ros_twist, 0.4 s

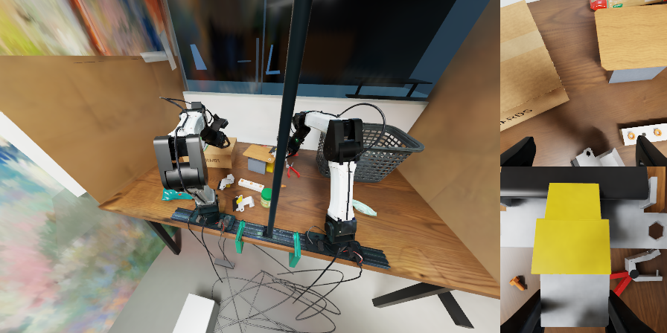R 411 -47 159, 12 32 -94, 96 -27 3, 41. L 294 287 258, 66 -23 -71, -33 -94 0, 70. Camera -296 9 621, 76 17 -63, 22 -98 0

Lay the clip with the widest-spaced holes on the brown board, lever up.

right_twist: {linear: {x: 0.007, y: 0.017, z: -0.029}, angular: {x: 0.00, y: -0.01, z: -0.01}}
right_gripper: {position: 0.000}
left_twist: {linear: {x: 0.000, y: 0.000, z: 0.000}, angular: {x: 0.00, y: 0.00, z: 0.00}}
left_gripper: {position: 0.070}
